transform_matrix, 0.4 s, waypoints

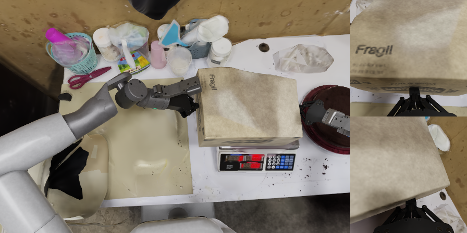R 414 -428 261, 63 61 -48, 76 -39 51, 0. L 436 -83 266, 6 -77 -64, -99 -10 3, 0. Camera 174 8 975, 31 -2 -95, -7 -100 0
right matrix: -0.120 0.764 0.633 0.414 0.692 -0.393 0.606 -0.428 0.712 0.511 -0.481 0.261; gripper: 0.000
left matrix: 0.085 -0.995 0.055 0.436 -0.634 -0.097 -0.767 -0.083 0.769 0.030 -0.639 0.266; gripper: 0.000

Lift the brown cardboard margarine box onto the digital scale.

right matrix: -0.191 0.767 0.612 0.413 0.660 -0.361 0.659 -0.425 0.726 0.530 -0.437 0.278
left matrix: 0.054 -0.998 0.032 0.420 -0.580 -0.058 -0.812 -0.139 0.813 0.025 -0.582 0.289
